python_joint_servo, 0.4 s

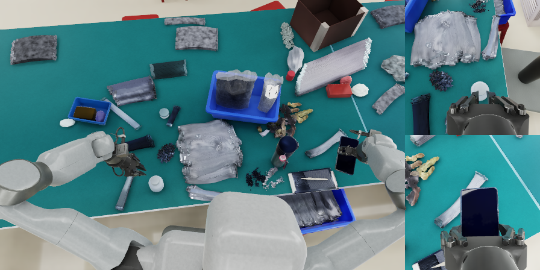R joints 64 41 -150 71 140 -29 -4, 557 -576 146, 33 -7 -94, -20 -98 1, 81. L joints 90 37 -25 -110 -59 1 38, 363 301 200, 7 -42 -91, -99 -17 0, 20. Camera -41 44 1384, 45 3 -89, 10 -100 2
right.servo_j([1.120, 0.718, -2.621, 1.241, 2.439, -0.501, -0.070])
right.gripper.move(0.081)
left.servo_j([1.573, 0.643, -0.433, -1.913, -1.024, 0.025, 0.664])
left.gripper.move(0.020)

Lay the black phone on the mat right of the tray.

right.servo_j([0.953, 0.698, -2.573, 1.087, 2.485, -0.476, -0.108])
right.gripper.move(0.060)
